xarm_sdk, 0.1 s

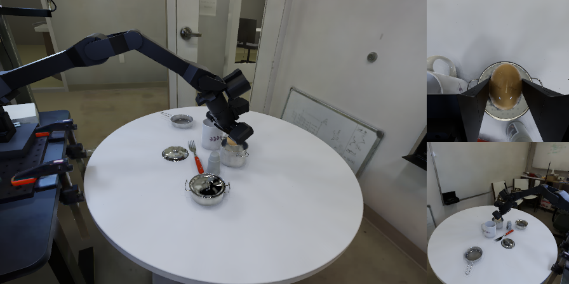R 635 -48 94, 54 10 -83, 17 -98 -1, 42. Camera 313 -634 465, 33 79 -51, 94 -34 7
arm.set_servo_cartesian([634.5, -48.1, 94.0, -179.3, -33.7, 9.6])
arm.set_gripper_position(419)

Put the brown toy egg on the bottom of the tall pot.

arm.set_servo_cartesian([635.3, -48.4, 82.6, -179.8, -33.9, 9.5])
arm.set_gripper_position(378)
